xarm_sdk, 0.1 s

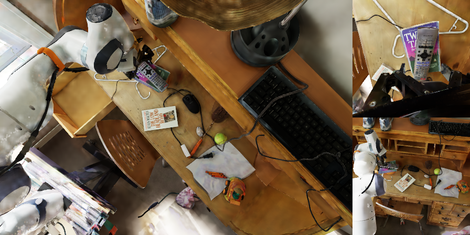R 767 -12 329, 1 -18 -98, 99 -13 4, 79. Camera 627 -287 1091, 7 5 -100, 58 -81 0
arm.set_servo_cartesian([767.3, -12.4, 328.8, 177.9, 9.9, 82.1])
arm.set_gripper_position(795)

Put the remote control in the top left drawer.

arm.set_servo_cartesian([769.0, -10.4, 328.3, 177.9, 9.9, 81.6])
arm.set_gripper_position(799)
